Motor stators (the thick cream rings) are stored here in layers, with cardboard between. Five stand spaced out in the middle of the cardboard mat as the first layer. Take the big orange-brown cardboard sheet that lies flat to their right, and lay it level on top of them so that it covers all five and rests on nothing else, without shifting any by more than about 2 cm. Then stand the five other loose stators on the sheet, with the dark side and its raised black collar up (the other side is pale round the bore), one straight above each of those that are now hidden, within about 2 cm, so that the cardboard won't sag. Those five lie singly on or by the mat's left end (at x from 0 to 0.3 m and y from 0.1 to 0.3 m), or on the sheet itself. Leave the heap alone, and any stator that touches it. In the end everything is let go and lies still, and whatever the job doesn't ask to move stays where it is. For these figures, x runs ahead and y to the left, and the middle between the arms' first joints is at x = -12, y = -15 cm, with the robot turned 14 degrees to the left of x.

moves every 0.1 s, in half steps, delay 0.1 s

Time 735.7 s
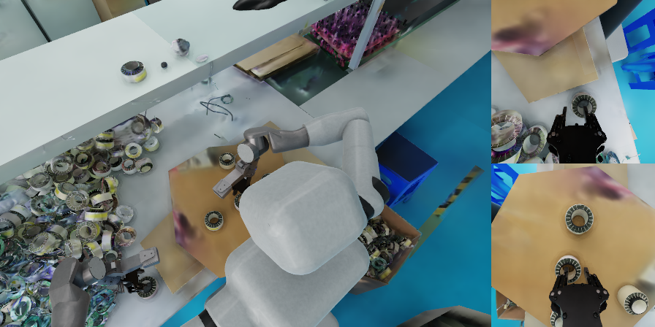C558 R495743365483597481428501569039e586668391 L416754294525596511538501407041e418659213

R542420562498528509500 L504532501
R568442591497546510500 L503518500498500499460
R579462605497556513500 L503506500498500499460
R589474611495560512500 L502500501501500498474
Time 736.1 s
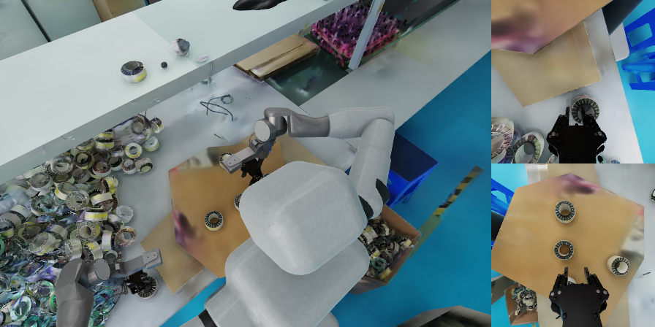C558 R506729382471594485451498587039e605662385 L417758294525596510538500407018e417659215

R592474608495560512500 L500500503501500498483
R584476602497556510500 L500500503500500500483
R578478594496550507500 L502500501502500501483
R554484566498534506500
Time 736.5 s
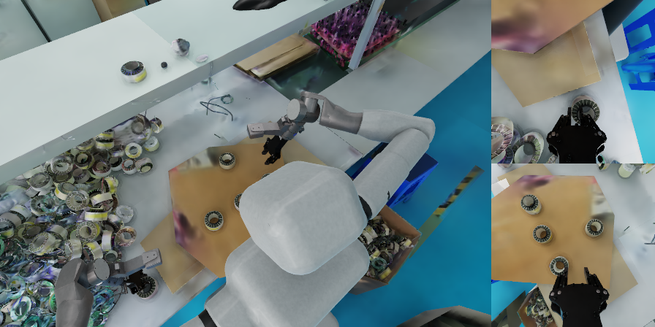C558 R523724401460591496488500599039e622659373 L417758294525596510538500407018e417659215

R533490541499520504500
R514496517499508502500
R505498509
R500500503
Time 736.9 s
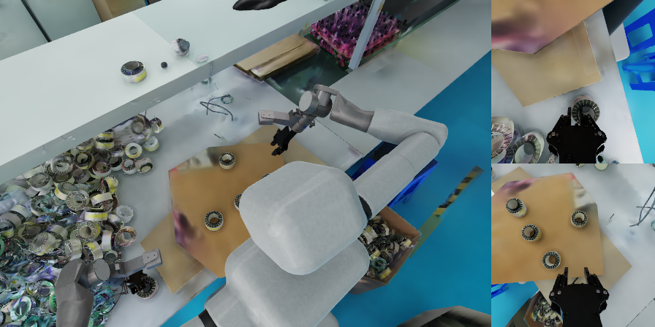C558 R527723407458591499497500600039e626657369 L417758294525596511538500408018e417659214

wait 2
L500474500
L500448500
L497406510
L496378515
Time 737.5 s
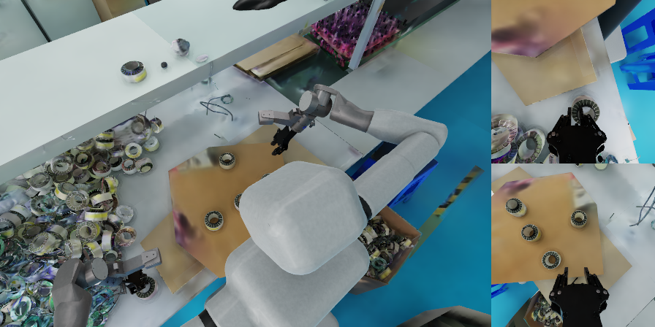C558 R527723407458591499497500600039e625657369 L418749293526596509538498407018e417658214

L511392556503496503490
L529418590503494503490
L550454612502496501490
L552482622503494503490
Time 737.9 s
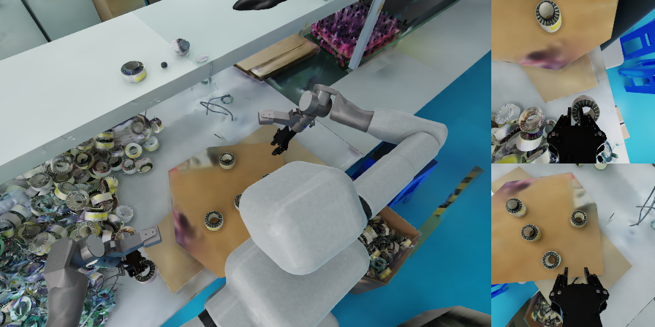C558 R527723407458591499497500600039e625657369 L422734305526596510541499409018e415657218

L556494623502494501490
L558496621500494500490
L558496621500494500490
L558496621501494498490
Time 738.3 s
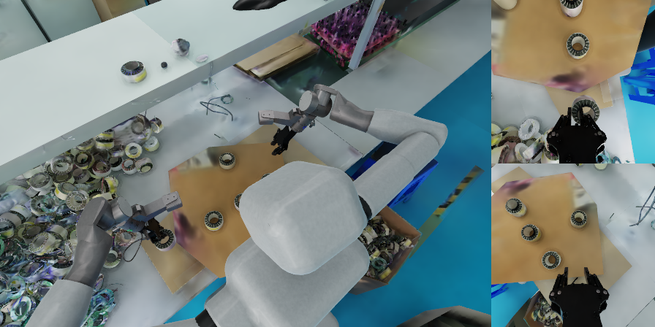C558 R527723407458591499497500600039e625657369 L434733330524596512546500411018e409657241

L556496623501494498490
L556496623500492500490
L558496621502492501490
L559496623502492501490
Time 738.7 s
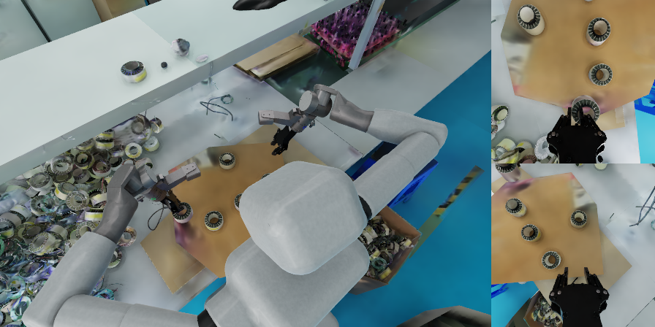C558 R527723407458591499497500600039e625657369 L447733358523596514552500414018e412660270

L559496623501492498490
L558496624501492498490
L554508619500490500490
L554520613500492500490
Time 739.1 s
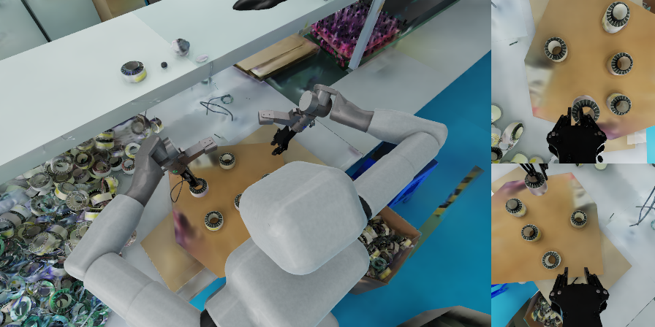C558 R527723407458591499497500600039e625657369 L458734382522596516556501417018e423662291

L536548572
L516568537498496499490
L502560510
L502538501
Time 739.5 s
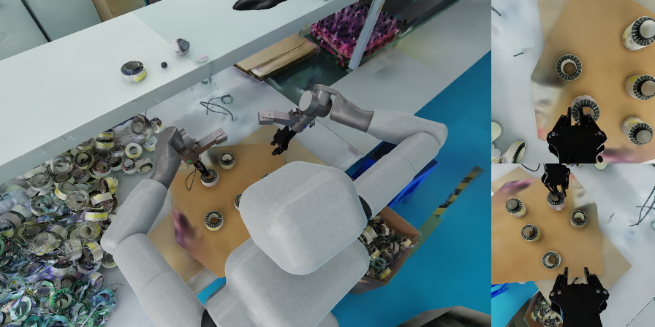C558 R527723407458591499497500600039e625657369 L463745392522596516558500419018e433667302

L499514502
hold
hold
hold
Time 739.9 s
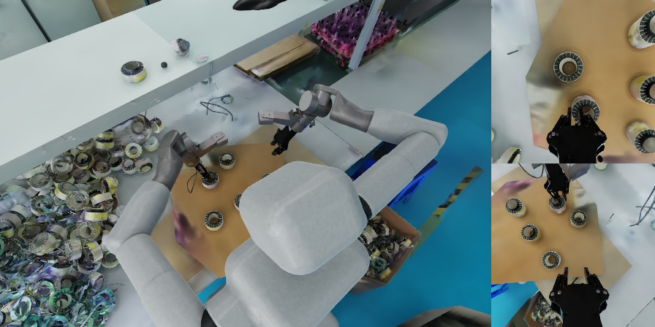C558 R527723407458591499497500600039e625657369 L463747392522596516559500419018e434669303

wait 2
L499498502502500501523
L500498500500500500523
L498474499500500500519
L494452498
L493428499
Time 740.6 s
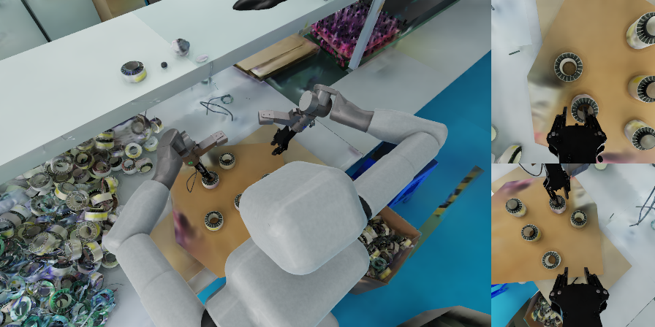C558 R527723407458591499497500600039e625657369 L463742392522596516559500419040e433666302

L491420495
L494436498
L496460499
L500484497e497478497
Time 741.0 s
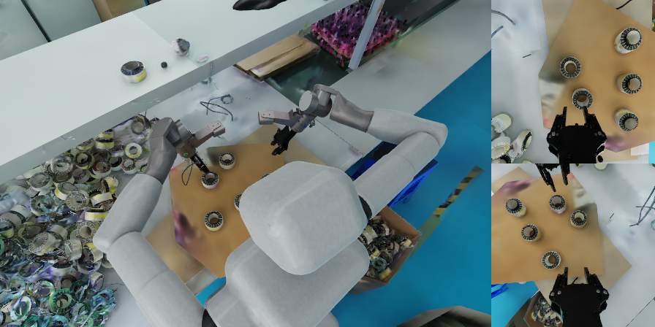C558 R527723407458591499497500600039e625657369 L462730391522596516558500419040e431660301

L498494499e497484497
L493500499
L498502499
hold
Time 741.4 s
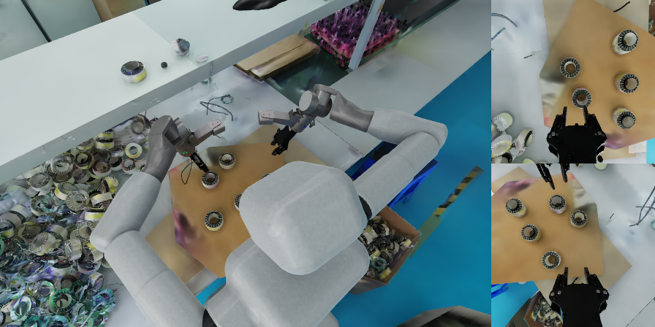C558 R527723407458591499497500600039e625657369 L462729391522596516559500419040e431658301

hold
hold
hold
hold
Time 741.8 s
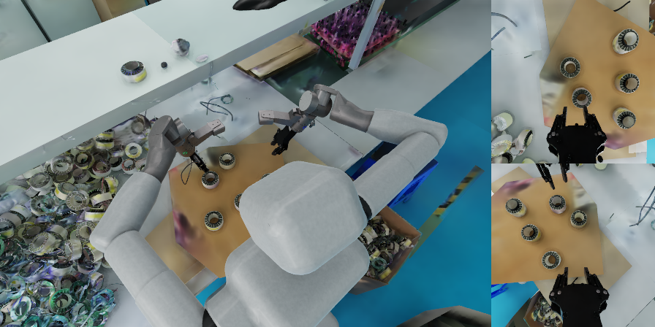C558 R527723407458591499497500600039e625657369 L462729391522596516558500419040e430658301

hold
hold
hold
hold
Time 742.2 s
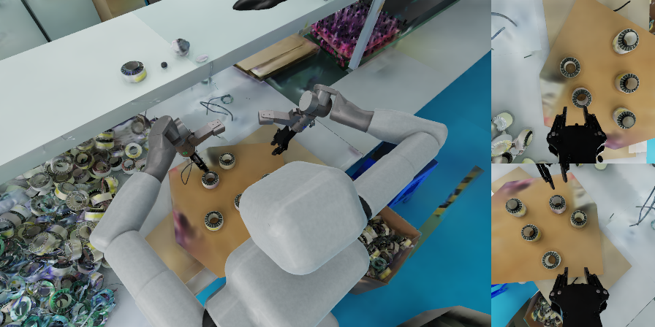C558 R527723407458591499497500600039e625657369 L462729391522596516559500419040e430658301

hold
hold
hold
hold
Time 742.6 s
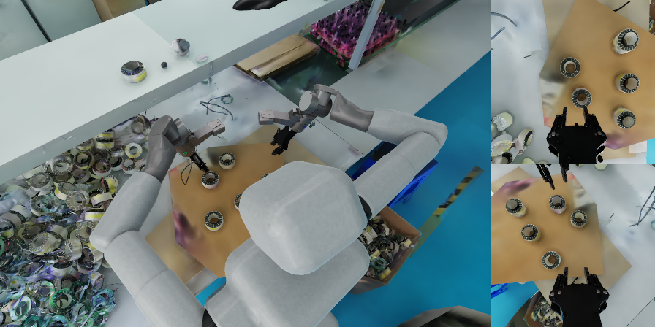C558 R527723407458591499497500600039e625657369 L462729391522596516559500419040e430658301

done
